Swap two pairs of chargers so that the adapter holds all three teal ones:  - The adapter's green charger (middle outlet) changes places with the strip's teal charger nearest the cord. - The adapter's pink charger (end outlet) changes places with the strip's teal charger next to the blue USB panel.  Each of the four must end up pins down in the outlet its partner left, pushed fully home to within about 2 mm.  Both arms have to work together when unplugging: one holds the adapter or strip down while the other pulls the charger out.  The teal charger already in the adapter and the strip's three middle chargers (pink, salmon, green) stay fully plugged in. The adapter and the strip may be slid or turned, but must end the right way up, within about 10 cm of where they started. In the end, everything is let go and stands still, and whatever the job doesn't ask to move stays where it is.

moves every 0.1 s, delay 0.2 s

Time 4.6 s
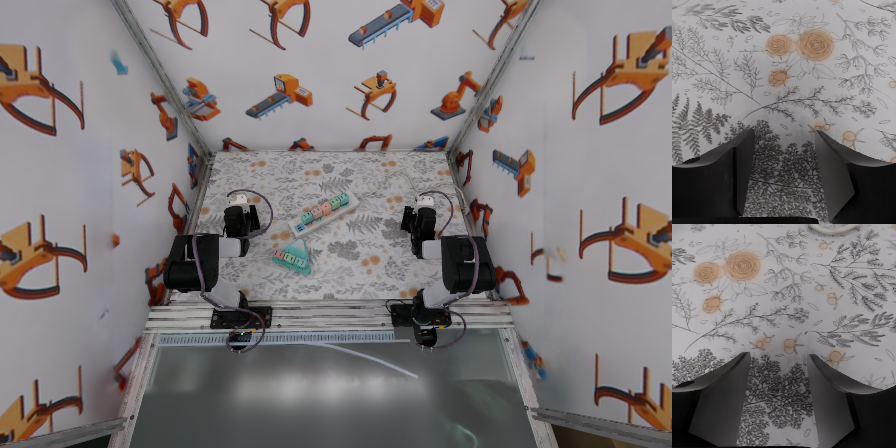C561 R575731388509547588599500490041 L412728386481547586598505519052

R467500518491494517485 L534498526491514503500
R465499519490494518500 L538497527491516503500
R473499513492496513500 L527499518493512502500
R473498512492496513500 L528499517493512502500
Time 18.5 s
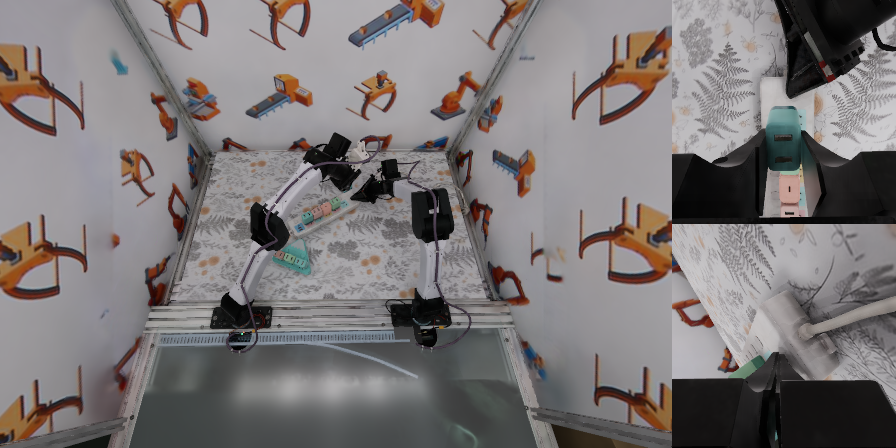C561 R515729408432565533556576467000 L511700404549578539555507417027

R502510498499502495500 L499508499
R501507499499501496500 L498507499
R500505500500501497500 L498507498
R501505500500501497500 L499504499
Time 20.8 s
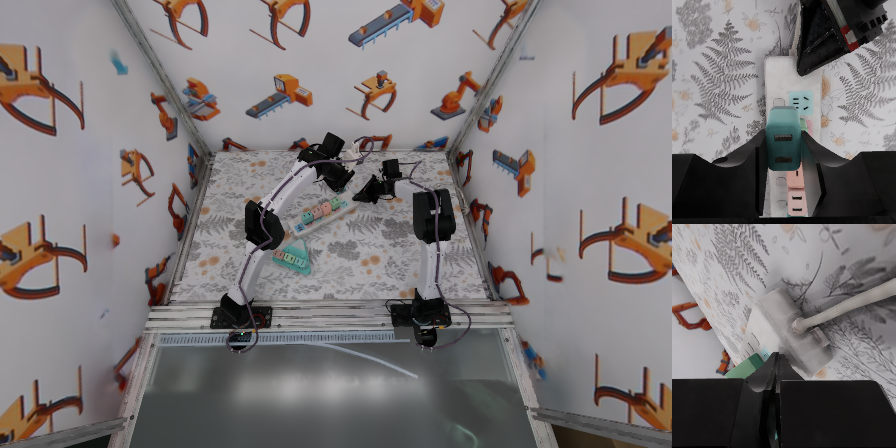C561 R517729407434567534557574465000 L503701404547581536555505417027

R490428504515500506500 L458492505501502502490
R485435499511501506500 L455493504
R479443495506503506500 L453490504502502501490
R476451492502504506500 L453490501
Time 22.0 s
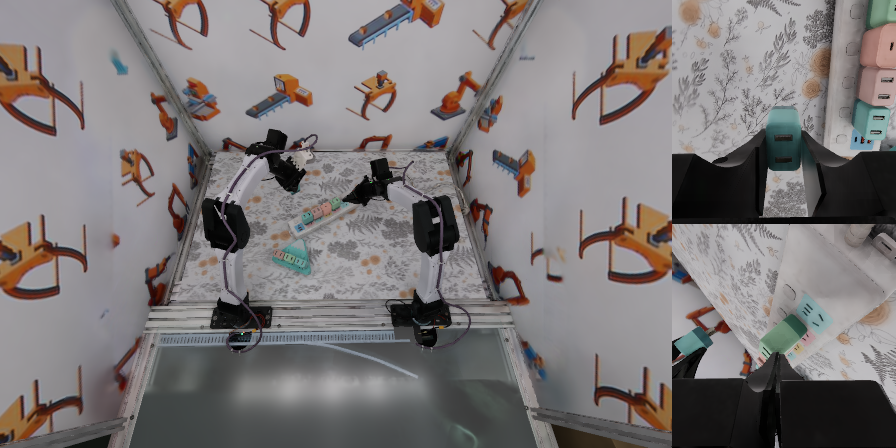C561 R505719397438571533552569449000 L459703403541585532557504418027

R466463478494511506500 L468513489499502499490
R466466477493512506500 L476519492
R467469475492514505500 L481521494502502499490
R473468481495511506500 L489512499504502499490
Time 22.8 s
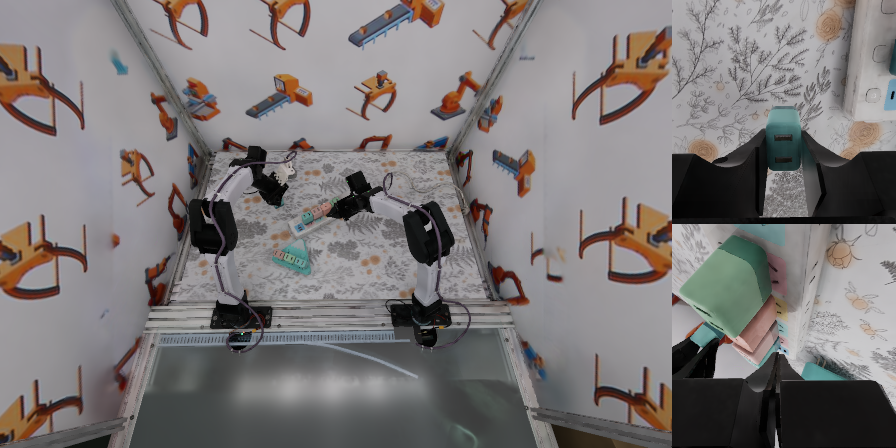C561 R491722382447581524542550424000 L444717396541587526556499417027

R484462497504503507500 L498505506504500499490
R486461501506502507500 L498504506504500499490
R487460502507502508500 L497507503
R487460502507501508500 L497506502
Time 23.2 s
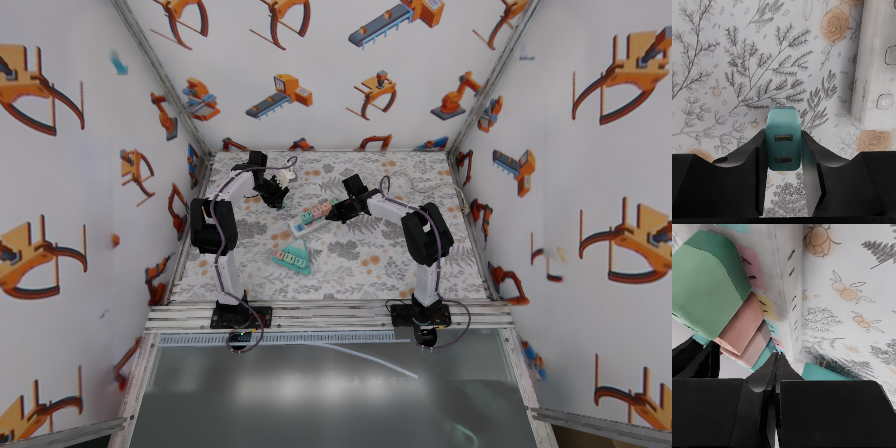C561 R490724379449583523539546420000 L444722397542587528555500417027

R486460502507501508500 L497504503
R487463502507500507500 L497504503
R490471503506500506500 L497506501500500500490
R494481504505500504500 L496507498498500500490
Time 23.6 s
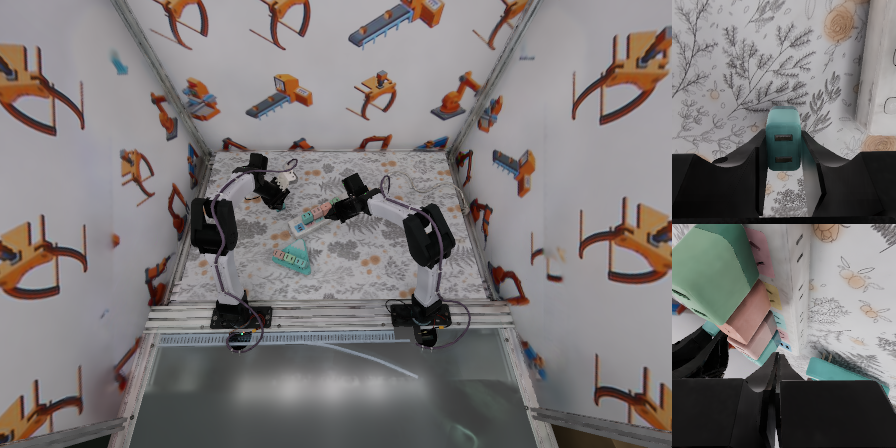C561 R489721379449582524537547420000 L444724397542586529555501417027

R496490505503500503500 L496507497
R496493505503500502500 L496507497
R496494505503499502500 L496507497
R497495504502499502500 L496506498
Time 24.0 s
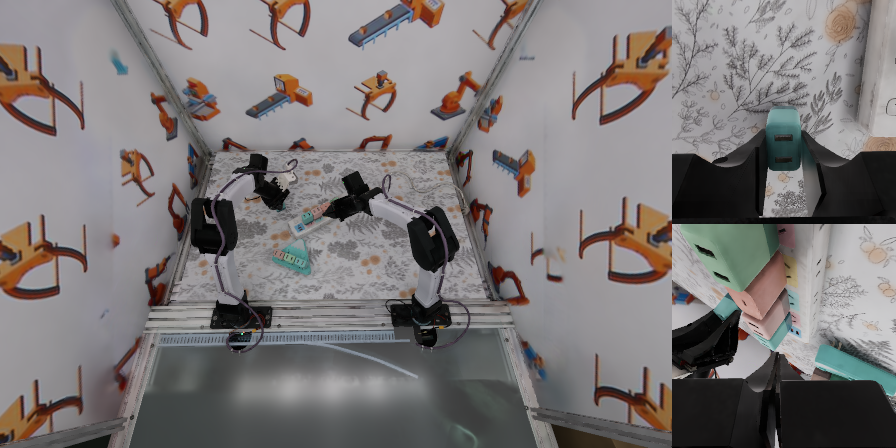C561 R488716379446580527536550421000 L444724397542586529555501417027

R498496503 L496506498
R499498502 L496506499
L497505498
L498505498
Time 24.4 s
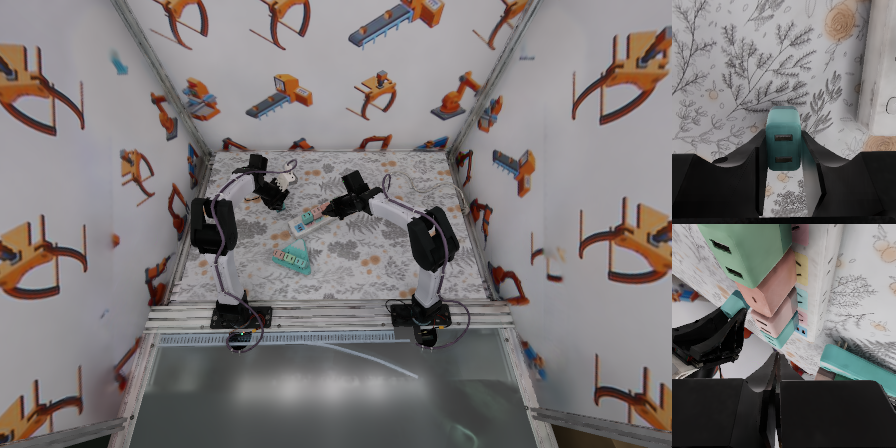C561 R487714380445578528535553422000 L443725397542586529555501417027

L499505498
L499505498
L499505498
L499505498
L499505498
L499505498
L499505498
L500505498
L500505498
L500504498
L500503499
L499501500
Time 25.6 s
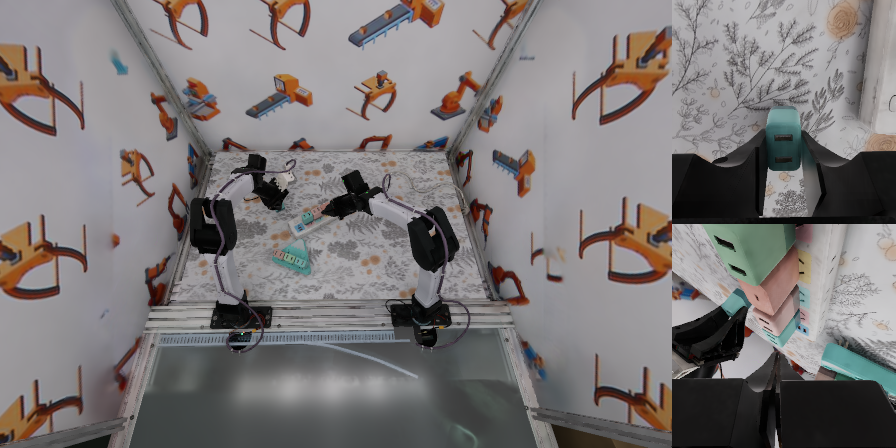C561 R486714380444578528535553423000 L443725397542586529555501417027

L500501500498500501540
L500501500498500501540
L500499500499500501537
L500488503502500500505
L500481505504500500500
L500481505504500500500
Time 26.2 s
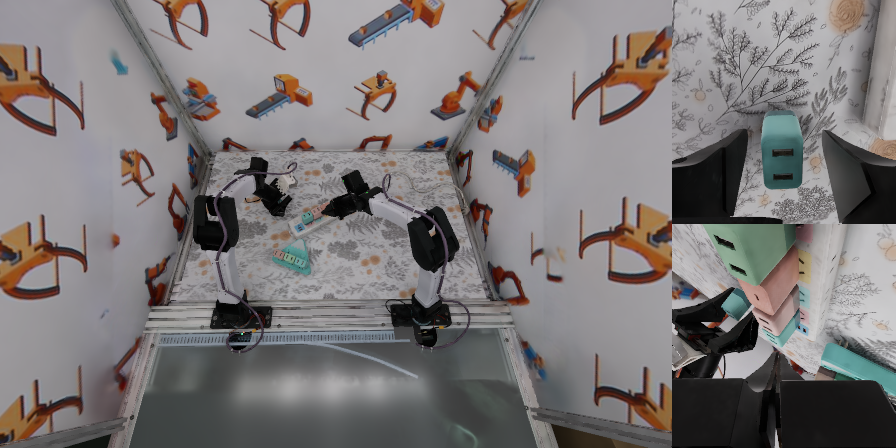C561 R486714380444578528535553423000 L443730396542587524555497417067

L500482506505500500500
L500483505505500500500
L500481504504500500500
L500479504503500500500
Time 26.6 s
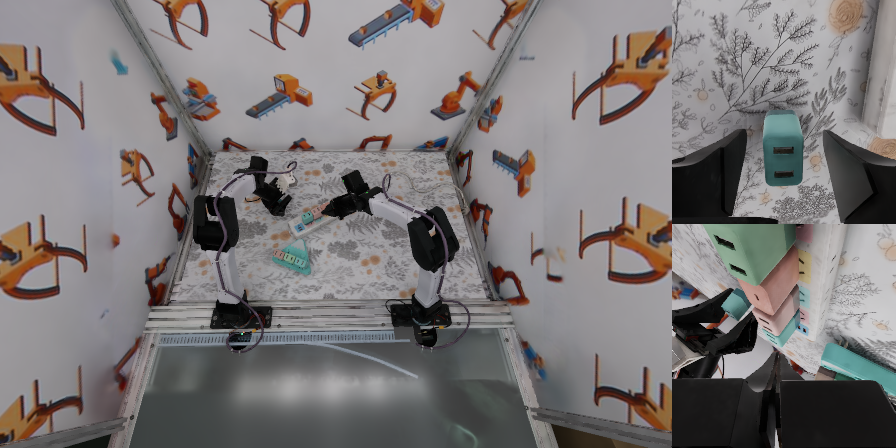C561 R486714380444578528535553423000 L443729396542587525555497417069

L500473503
L500470501
L502464497
L504460495
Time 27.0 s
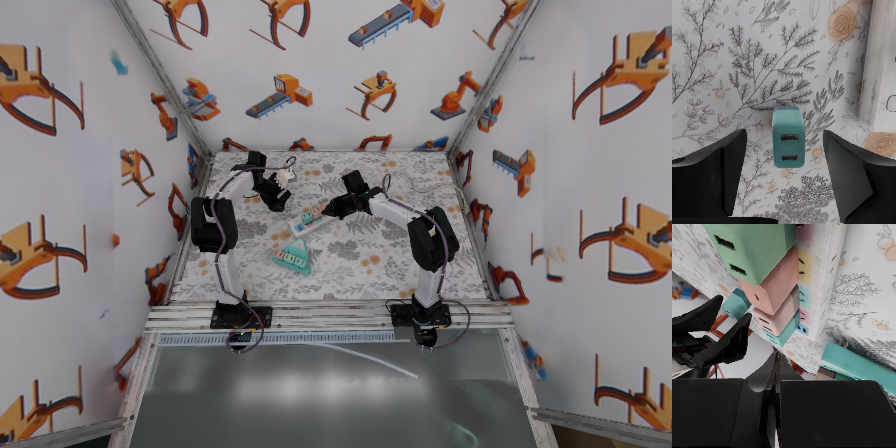C561 R486714380444578528535553423000 L443722398542586528555500416069

L515460487499500502481
L525462481499499502481
L536475475497499502488
L543486473497499502500
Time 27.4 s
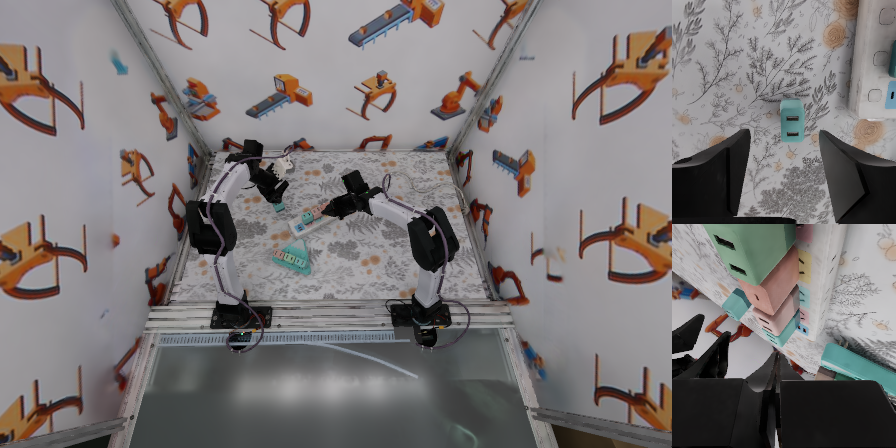C561 R486714380444578528535553423000 L444709399542586530555503416056

L539495476496498502500
L536502476496496503500
L533507475496496503500
L530509475496496503500
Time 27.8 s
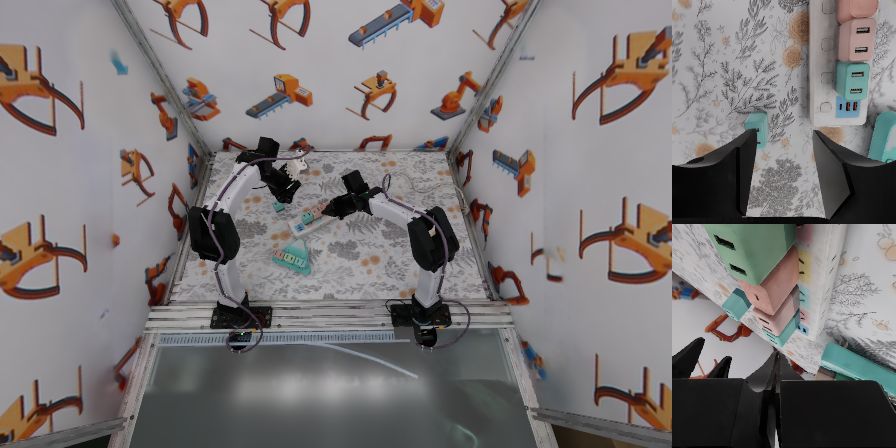C561 R486714380444578528535553423000 L457702392541587528552503415050

L523509482497496502500
L518510488499495501500
L514511491499495501500
L515512492500496501500
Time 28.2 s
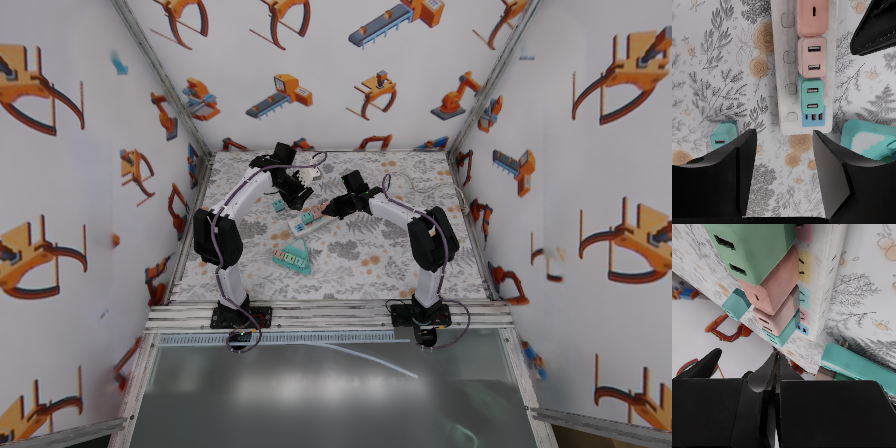C561 R486714380444578528535553423000 L466703384539589525552501414050

L517510495502497500500
L515509497502497499500
L512507500503497499500
L511507502503497499500
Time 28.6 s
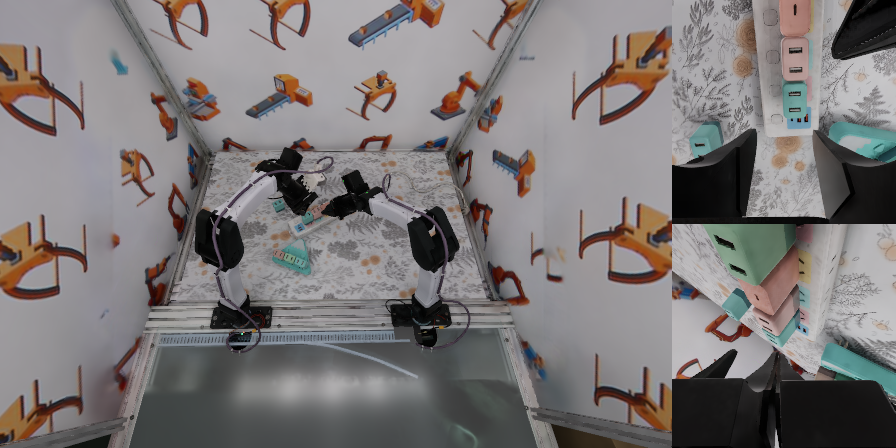C561 R486714380444578528535553423000 L469705380537590523553500415050

L510508501503497499500
L511510500503498499500
L510510500503498499500
L509507502503498499500
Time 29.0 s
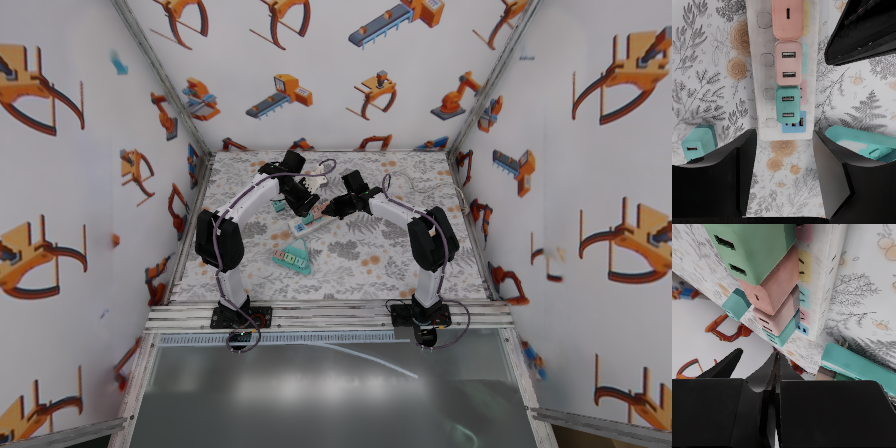C561 R486714380444578528535553423000 L470707379536590523554500416050

L508505503503498499500
L508503504503498498500
L507504503503499498500
L507504503503499499500
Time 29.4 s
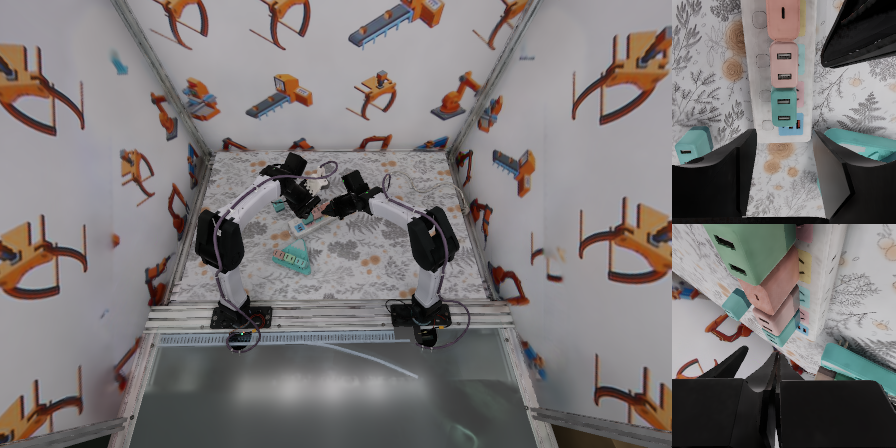C561 R486714380444578528535553423000 L471708379536590523554500416050

L507504502503499499500
L506503503
L504501503
L502499503
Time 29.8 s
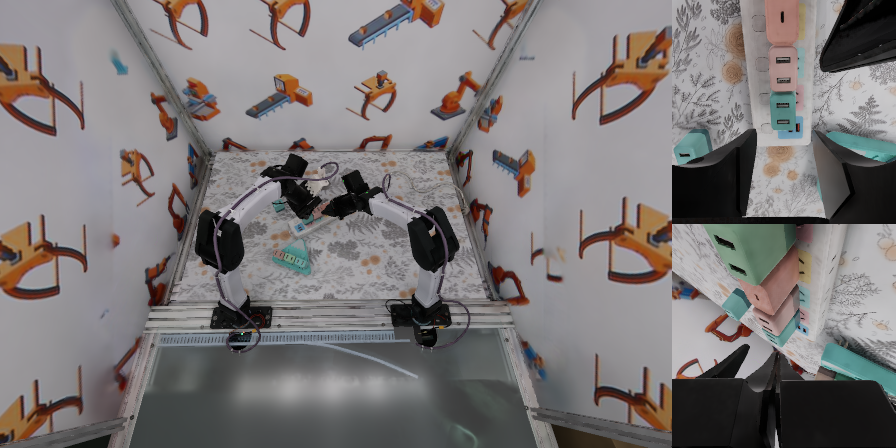C561 R486714380444578528535553423000 L472709379536590524554501416050

L501499502
hold
hold
hold
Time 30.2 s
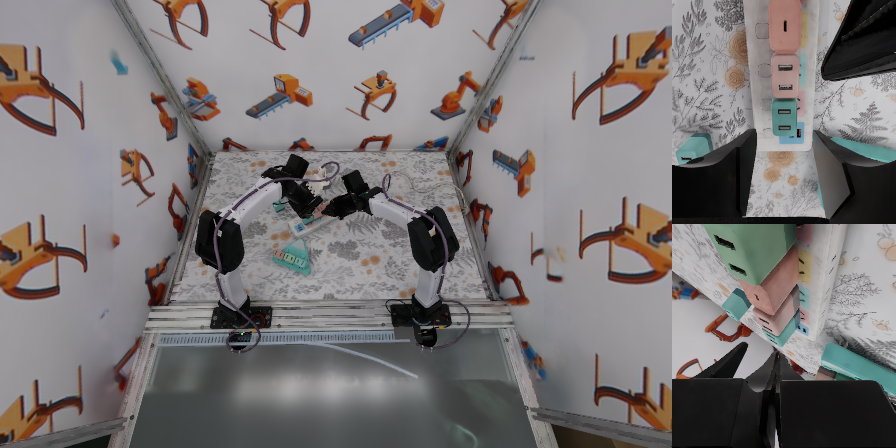C561 R486714380444578528535553423000 L473709380536589527555502417050

hold
R499509502 L500507499499501500493
R498517504500501500500 L500513500499501500493
R498526506 L500519500
R497529507501502500500 L500521502500502500500
R498527506 L501519503
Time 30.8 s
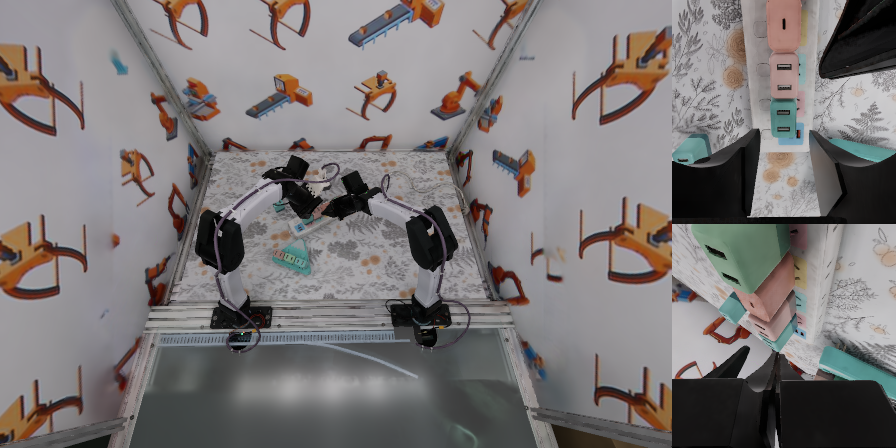C561 R486716380445579528535552422000 L473710379536590526555502417044

R500525503 L502518504
R501522503502503501500 L502517504
R502519502502503501500 L502517504
R502517502501503500500 L501515503
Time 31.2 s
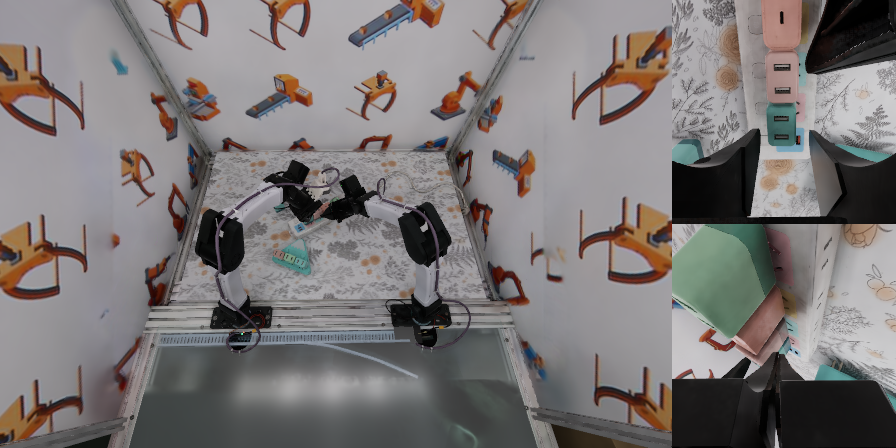C561 R485723382445579527535552422000 L472715379536589526555502417044

R502515502 L501514503
R503514501 L501515502
R505516499499503499500 L501515502
R506517498498503498500 L500516501498502500500
